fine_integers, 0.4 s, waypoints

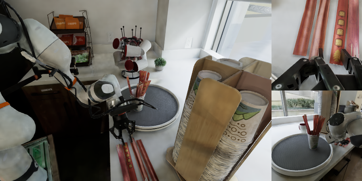R 443 -111 20, -6 -68 -73, -100 9 0, 34. Camera 251 -504 633, 43 70 -57, 85 -53 0
44319,-11121,1955,16907,-18492,6609,3387

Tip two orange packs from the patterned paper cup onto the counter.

44326,-11417,4549,17396,-17924,7013,4089
